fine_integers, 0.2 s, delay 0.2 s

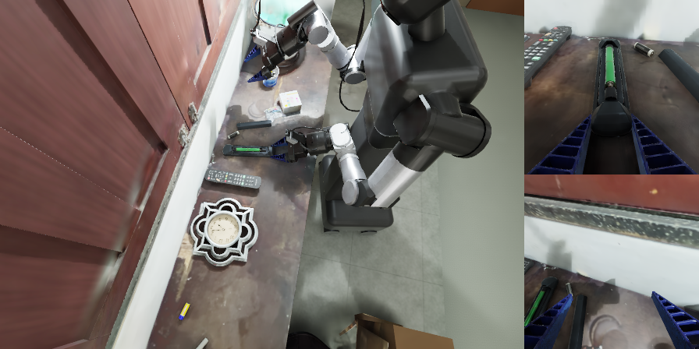R 446 -212 215, 83 14 -54, 15 -99 -2, 103. L 346 29 11, 92 -4 -38, -4 -100 1, 49. Camera 381 541 964, 1 -39 -92, -100 -1 0
44554,-21150,21538,-26764,-1843,-14566,10340,34564,2935,1098,25919,-440,17270,4859

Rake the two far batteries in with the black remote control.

44554,-21150,21538,-26764,-1843,-14566,10340,34007,6478,7654,27135,236,15960,3708
